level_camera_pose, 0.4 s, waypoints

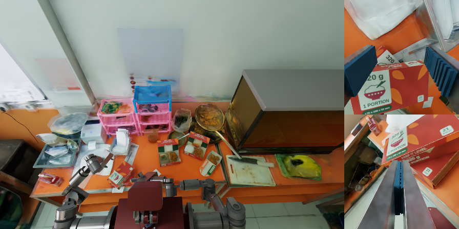R -249 1119 374, -84 52 17, 47 53 70, 0. L -444 1102 492, 0 94 33, 55 -27 79, 56. Camera 1282, 1 75 66, 100 -2 0
R438780344416552517547553570000 L389775373500594533555473579056

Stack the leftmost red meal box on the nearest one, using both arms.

done
